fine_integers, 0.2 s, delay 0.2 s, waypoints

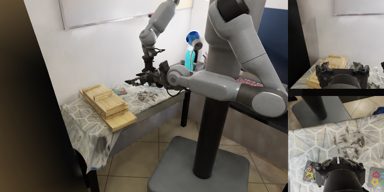R 423 -56 49, -8 2 -100, 53 85 -3, 9. L 410 200 211, 94 -18 -29, -17 -98 3, 89. Camera -87 1044 682, 39 -77 -51, -89 -45 0
42313,-5605,4905,-8442,-29442,55,907,40950,19996,21079,24155,-1857,17920,8940

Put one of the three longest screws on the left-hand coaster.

41838,4232,4905,-3611,-30729,-150,804,40950,19996,21079,24155,-1857,17920,8940
